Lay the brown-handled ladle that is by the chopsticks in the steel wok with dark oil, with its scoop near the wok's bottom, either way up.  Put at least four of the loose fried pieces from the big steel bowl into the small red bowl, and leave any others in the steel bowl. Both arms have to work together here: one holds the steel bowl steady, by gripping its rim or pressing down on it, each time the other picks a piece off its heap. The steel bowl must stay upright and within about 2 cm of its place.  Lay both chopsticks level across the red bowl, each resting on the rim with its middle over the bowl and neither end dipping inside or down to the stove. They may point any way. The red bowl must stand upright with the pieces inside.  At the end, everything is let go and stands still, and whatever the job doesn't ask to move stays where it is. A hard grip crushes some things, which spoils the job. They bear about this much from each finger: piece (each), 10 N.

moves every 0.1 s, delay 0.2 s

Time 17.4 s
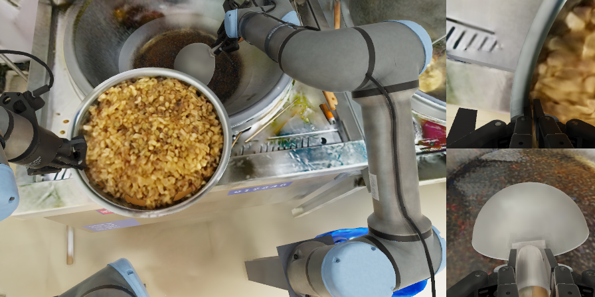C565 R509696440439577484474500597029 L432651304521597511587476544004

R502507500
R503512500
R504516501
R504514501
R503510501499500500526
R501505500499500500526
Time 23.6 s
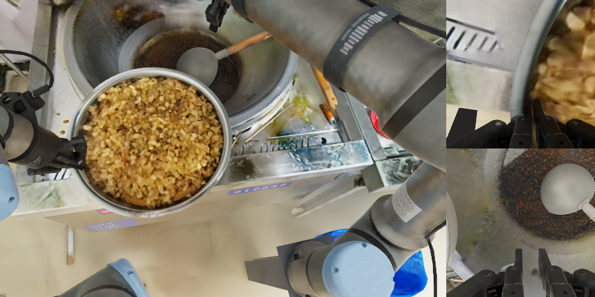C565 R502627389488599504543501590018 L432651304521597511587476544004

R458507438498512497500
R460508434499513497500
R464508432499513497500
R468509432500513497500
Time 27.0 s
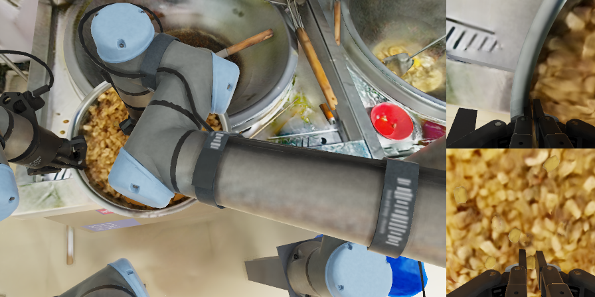C565 R473645325500600506582497557011 L432651304521597511587476544004

R500488500
R500483500
R499482500
R499482500
R499481500
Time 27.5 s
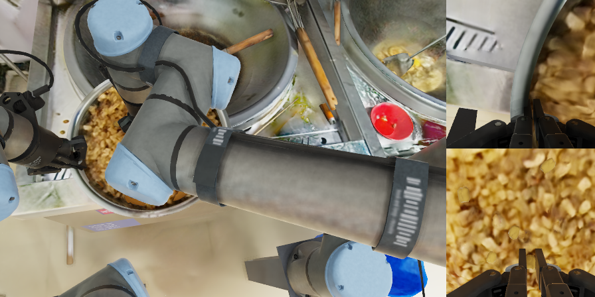C565 R473641325500600506582496557011 L432651304521597511587476544004

R500481500
R500484500
R499491500
R499496500
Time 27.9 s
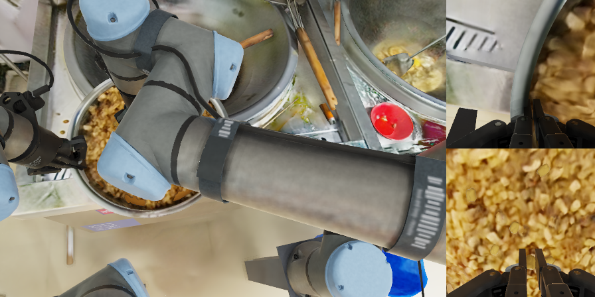C565 R473635325500600506582496557011 L432651304521597511587476544004

hold
hold
hold
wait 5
R506500504499502500500
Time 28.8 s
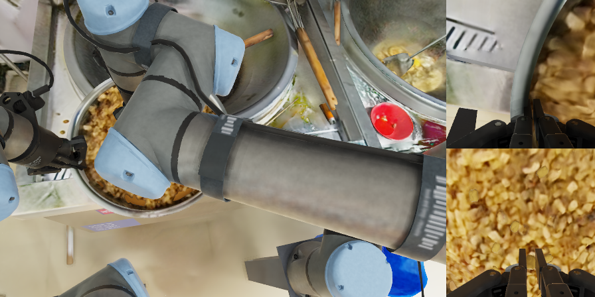C565 R473634325500600506582497557011 L432651304521597511587476544004

R524498517499506500500
R550496535499512500500
R577494547499518500500
R598493551498523500500
R614493546498526500500
R623494537498528501500
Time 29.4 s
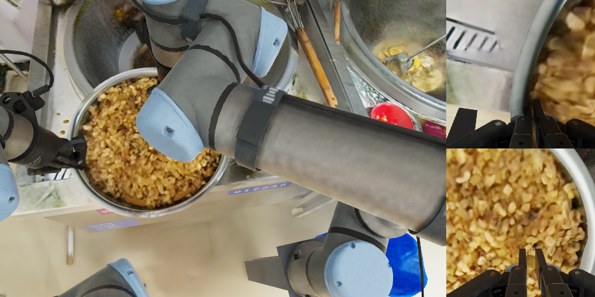C565 R497631340500600505592498539011 L432651304521597511587476544004

R625496524498528501500
R621497511498528501500
R610498499498525500500
R592498491498522501500
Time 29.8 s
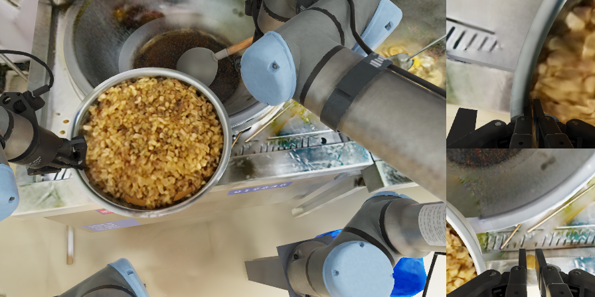C565 R542629351501600502600499504011 L432651304521597511587476544004

R569500488498517501500
R542501490499511501500
R518501495500504500500
R505501498
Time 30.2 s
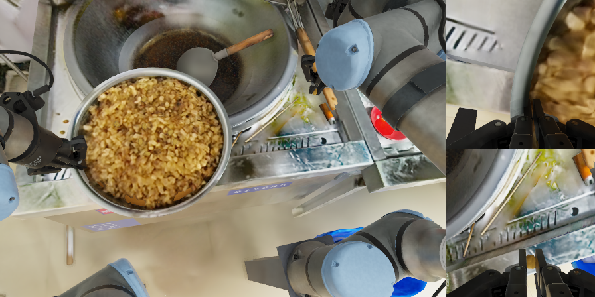C565 R570628348500600500598500481011 L432651304521597511587476544004

hold
hold
hold
hold
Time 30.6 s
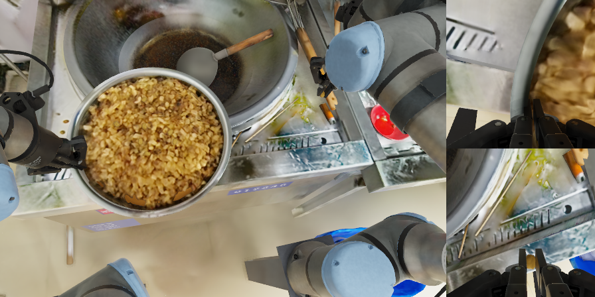C565 R571628347500600500598500480011 L432651304521597511587476544004

R505504504500502500500
R518513515500507500500
R539528529499514500500
R563543539499521500500
R586555541500526500500
R605564535500529500500
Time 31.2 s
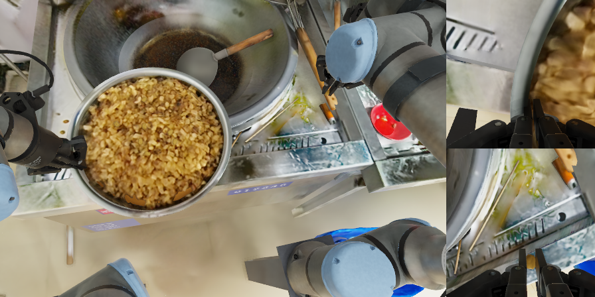C565 R583637356500600500594500466011 L432651304521597511587476544004

R619572521500531500500
R623576505499530500500
R618573489500528500500
R604567477499525500500
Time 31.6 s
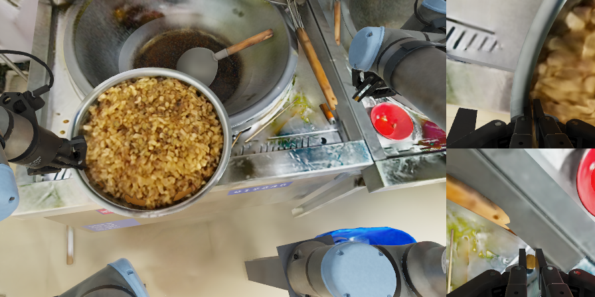C565 R625662366500600500574500433011 L432651304521597511587476544004

R581553474500520500500
R550534480500512500500
R521515491500505500500
R505504497
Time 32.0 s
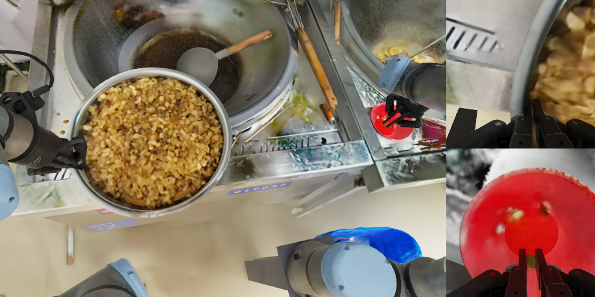C565 R656682358500600500554500416011 L432651304521597511587476544004

hold
hold
hold
R500500500500500500507
